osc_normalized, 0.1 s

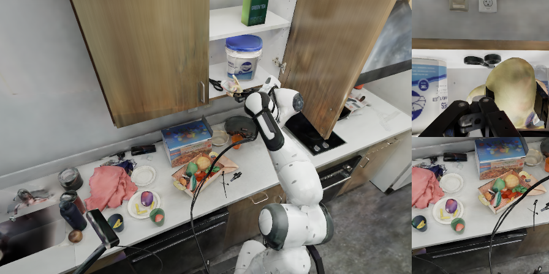R 650 -249 582, 89 21 -41, -22 98 2, 41. Camera -202 247 1251, 66 -26 -70, -36 -93 0

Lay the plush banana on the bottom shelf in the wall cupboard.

[0.043, 0.012, -0.002, 0.000, -0.002, 0.028, 0.94]
